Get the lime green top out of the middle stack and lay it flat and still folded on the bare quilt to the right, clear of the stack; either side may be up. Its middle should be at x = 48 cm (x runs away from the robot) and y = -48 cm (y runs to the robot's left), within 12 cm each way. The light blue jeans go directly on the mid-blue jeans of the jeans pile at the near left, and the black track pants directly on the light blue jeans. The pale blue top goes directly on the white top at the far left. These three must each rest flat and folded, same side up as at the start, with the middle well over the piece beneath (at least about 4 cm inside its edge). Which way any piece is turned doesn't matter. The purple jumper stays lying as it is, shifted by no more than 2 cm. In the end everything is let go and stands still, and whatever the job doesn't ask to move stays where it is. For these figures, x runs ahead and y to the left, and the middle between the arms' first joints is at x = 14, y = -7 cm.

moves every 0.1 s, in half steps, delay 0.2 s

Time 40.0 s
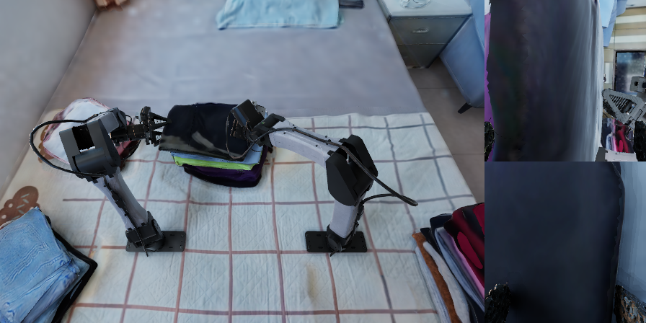C562 R495682378480578559594533489073 L424683383590527534529404499094

R438500502501494510500
R442500501499492510500
R448500501499492510500
R454500500499492510500
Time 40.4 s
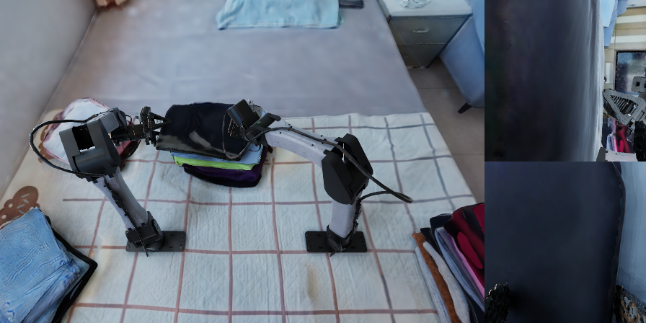C562 R492682379480578560594533489073 L424683383590527534529404500094

R454500500499492510500
R454500500499494510500
R460500499501494508500 L500502500500500500460
R471500498501494508500 L500502500500500500460
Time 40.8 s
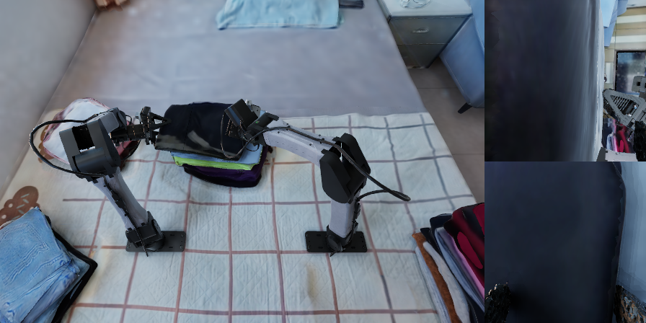C562 R491682379479578560594533489073 L424683383590527534529404500094

R480500499501496506500 L502500500500500498460
R488504498 L506490501503500492460
R492504499 L508484501502500488460
R492502499 L508484501502500488460
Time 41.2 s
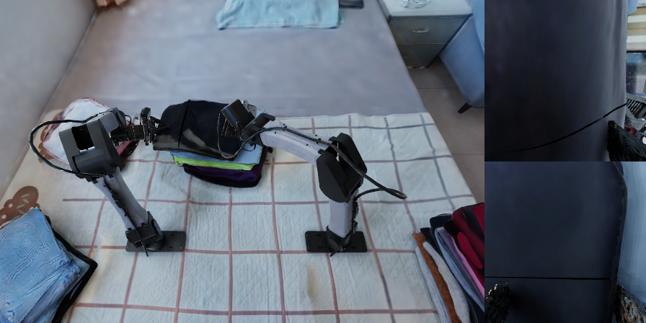C562 R487681379477577560593536490073 L422685383588532534534406501060

R492502499 L508484501502500488460
R492502499 L508484501502500488490
R492500499 L506486501503500490490
R494500499 L506488499503500490490
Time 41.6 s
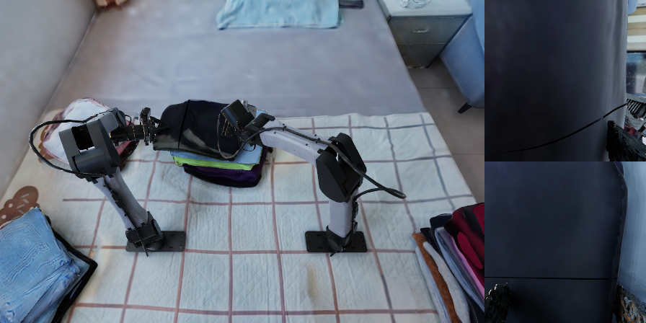C562 R487682379477577560593535490073 L423685383589532534534406501060

R494500499 L506488499501500492490
R492500499 L506490499501500492490
R492500499 L506490499501500492490
R492500499 L506490499501500492490
R494502499 L506492499501500492490
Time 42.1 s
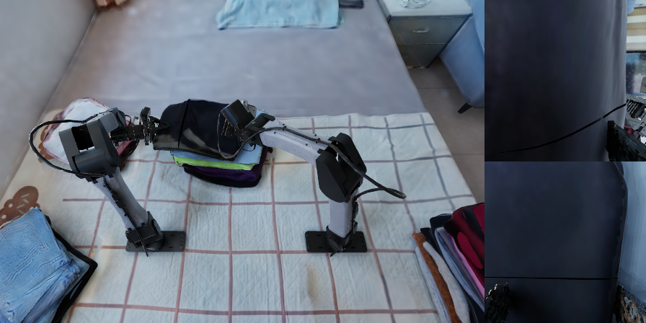C562 R487682379477577560593535490073 L423685383589531534533405500060

R494502499 L506492499501500494490
R494500499 L506492499501500494490
R494500499 L506492499501500494490
R494502499 L506492499501500494490
R500502498 L500492500501500494490
R508500497 L496494500501500494490
R514502496 L492494501501500494490
R516502496 L490494501
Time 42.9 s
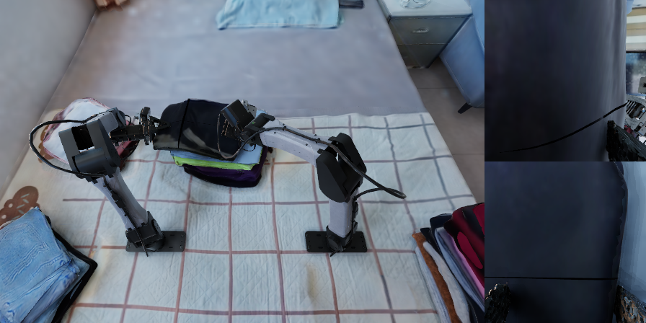C562 R487682379477577560593536490073 L423684383589530534532405500060

R517504494 L486492502501502496514
R519502494 L484490502502502498512
R523504493 L482490500502502498510
R521498493 L493504491496502500511
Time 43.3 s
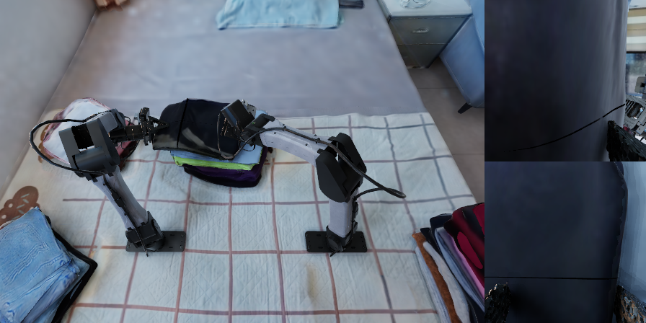C562 R486682379475576560592538491073 L421684384590527535529404499066

R524500495 L495512489494502503511
R524496495 L495516489493502505506
R524496495 L493522489491502509500
R522496495 L493524491489502509500
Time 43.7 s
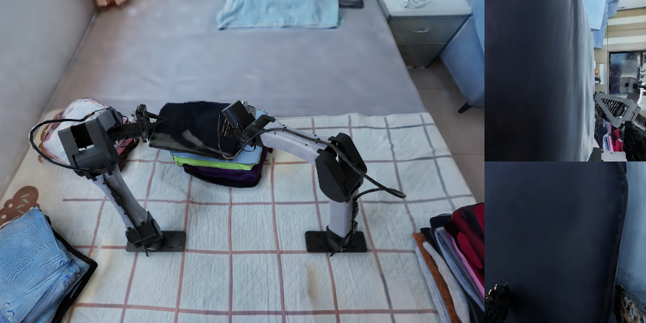C562 R486683379473576559592539491073 L421680384591522536525403495082

R522496499499502494500 L493526491489502511500
R522496501501504494500 L495526491489502511500
R518496502501504494500 L495526491491502511500
R514498502501504494500 L495524493491502511500
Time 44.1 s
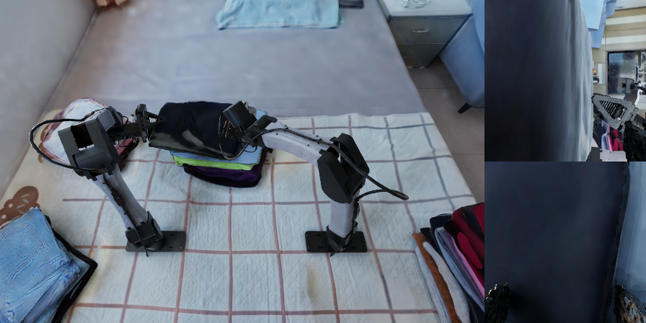C562 R486682377471577558592540493073 L421680384591522535525403496082

R513500506501504496500 L495522495493502509500
R509498507503504496500 L496516497495500507500
R507498509 L496510499
R507498507 L496506500
